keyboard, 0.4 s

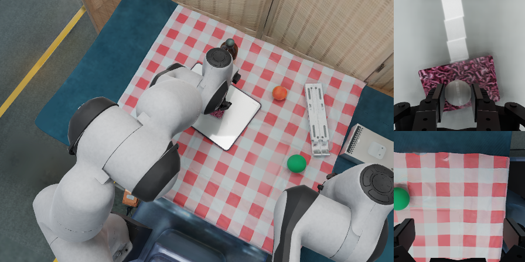R 304 887 83, 1 100 -2, -43 -1 -90, 85. L 58 1145 464, 0 100 -1, 80 0 -60, 26. Camera 1188, 0 95 30, 100 0 0

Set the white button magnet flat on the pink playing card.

L> f11 x26
